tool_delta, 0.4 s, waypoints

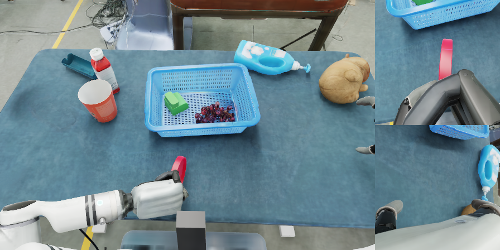R 413 516 336, -34 79 51, 7 -52 85, 103, tips -1 64 145, -9 156 155, -15 77 85, -31 80 76, -49 80 72. L -62 585 228, 9 75 66, 98 5 -20, 1, tips 0 99 106, 20 111 137, 24 82 99, 35 81 75, 51 81 66. Camera 703, -2 83 56, 100 3 0

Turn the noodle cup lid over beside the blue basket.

L514524521488475456499t500500500i500500500
